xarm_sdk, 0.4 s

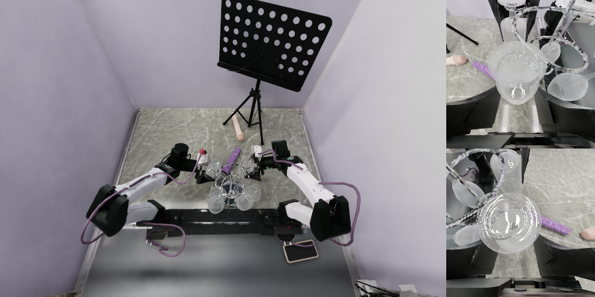R 194 -119 163, 5 93 -37, 100 -7 -3, 68. L 180 38 166, 0 -96 -28, -100 0 3, 68. Camera -187 9 969, 53 -2 -85, -1 -100 2
right.set_servo_cartesian([194.0, -119.2, 162.8, -174.8, -68.0, 81.4])
right.set_gripper_position(688)
left.set_servo_cartesian([179.9, 37.5, 166.0, 174.3, -73.4, -84.3])
left.set_gripper_position(693)

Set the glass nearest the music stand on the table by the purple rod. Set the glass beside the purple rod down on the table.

right.set_servo_cartesian([194.8, -117.1, 166.8, -177.1, -69.1, 83.9])
right.set_gripper_position(272)
left.set_servo_cartesian([181.4, 35.9, 169.7, 177.1, -74.3, -87.0])
left.set_gripper_position(282)
